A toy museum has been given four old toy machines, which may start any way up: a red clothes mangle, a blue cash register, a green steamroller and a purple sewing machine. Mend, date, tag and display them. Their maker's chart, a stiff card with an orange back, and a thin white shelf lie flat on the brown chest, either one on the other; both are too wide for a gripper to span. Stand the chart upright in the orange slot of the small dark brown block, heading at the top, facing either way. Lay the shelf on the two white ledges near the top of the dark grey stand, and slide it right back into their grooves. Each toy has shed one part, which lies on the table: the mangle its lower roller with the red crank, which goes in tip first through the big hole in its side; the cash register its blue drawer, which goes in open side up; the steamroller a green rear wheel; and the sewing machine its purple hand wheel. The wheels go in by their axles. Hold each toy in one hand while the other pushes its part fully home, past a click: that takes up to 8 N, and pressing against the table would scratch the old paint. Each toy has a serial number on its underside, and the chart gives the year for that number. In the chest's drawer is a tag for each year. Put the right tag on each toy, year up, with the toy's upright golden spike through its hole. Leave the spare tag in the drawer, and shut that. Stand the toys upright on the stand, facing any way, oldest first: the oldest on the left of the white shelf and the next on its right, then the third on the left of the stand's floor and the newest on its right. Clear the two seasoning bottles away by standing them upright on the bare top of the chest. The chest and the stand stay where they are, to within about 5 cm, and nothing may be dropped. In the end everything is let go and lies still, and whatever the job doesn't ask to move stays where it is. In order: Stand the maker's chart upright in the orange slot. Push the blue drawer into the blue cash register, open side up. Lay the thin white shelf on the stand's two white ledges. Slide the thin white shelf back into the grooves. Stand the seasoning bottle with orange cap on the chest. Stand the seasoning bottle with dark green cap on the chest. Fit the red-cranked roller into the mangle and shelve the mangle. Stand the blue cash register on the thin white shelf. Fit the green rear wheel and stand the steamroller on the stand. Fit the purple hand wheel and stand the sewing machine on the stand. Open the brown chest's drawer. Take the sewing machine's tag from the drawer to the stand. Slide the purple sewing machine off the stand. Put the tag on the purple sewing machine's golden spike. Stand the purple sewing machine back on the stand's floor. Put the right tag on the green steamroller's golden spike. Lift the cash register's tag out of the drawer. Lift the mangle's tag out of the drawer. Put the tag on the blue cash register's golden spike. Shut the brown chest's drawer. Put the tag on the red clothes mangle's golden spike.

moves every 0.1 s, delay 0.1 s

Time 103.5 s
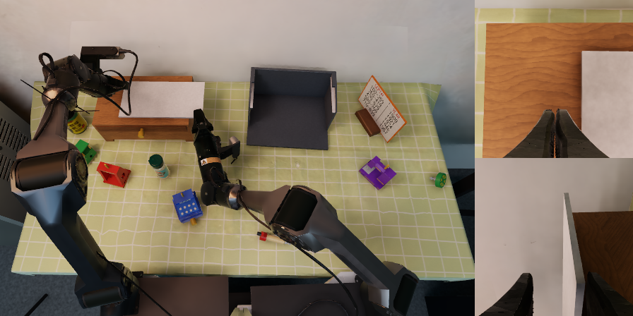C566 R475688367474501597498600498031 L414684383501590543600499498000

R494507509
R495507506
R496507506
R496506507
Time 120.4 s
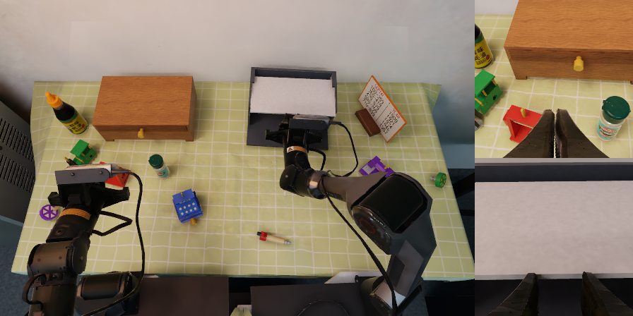C566 R539689366507536593600500493026 L429657312491557582600505507000

R500504507
R500504507
R500504507
R500504508
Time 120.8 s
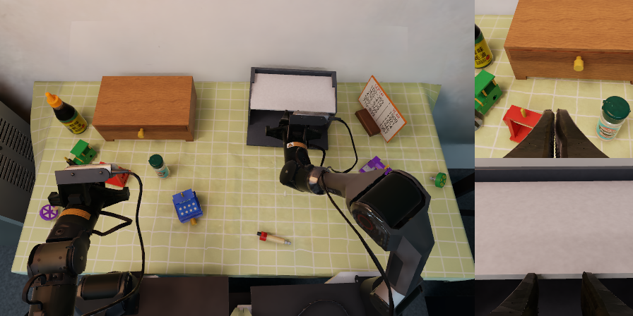C566 R539689369507536593600500493026 L429657312491557582600505507000

R500504507
R500504504
R500500500500500500500
hold
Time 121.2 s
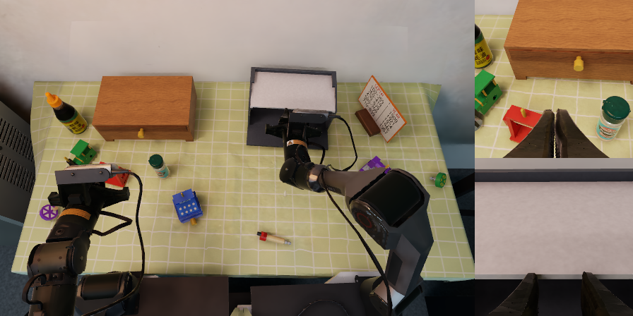C566 R539689370507536593600500493026 L429657312491557582600505507000

R500500499
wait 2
R500497487 L487496502501495503540
R499495475 L475492505503490505540
R498483472500497505500 L465486508505486507540
R497471476500495510500 L462480510508484508540
R499462484501492514500 L461475511509484509538
